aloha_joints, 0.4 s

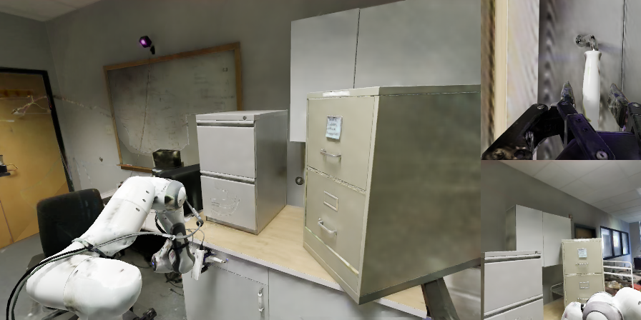R joints 21 59 6 -104 -132 121 64, 656 196 -81, 88 -26 -40, -42 -2 -91, 44. Camera -180 -548 744, 81 53 -24, 54 -84 -4
[0.365, 1.034, 0.113, -1.824, -2.303, 2.120, 1.122, 0.51]

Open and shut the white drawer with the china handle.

[0.358, 1.051, 0.111, -1.802, -2.316, 2.128, 1.122, 0.00]
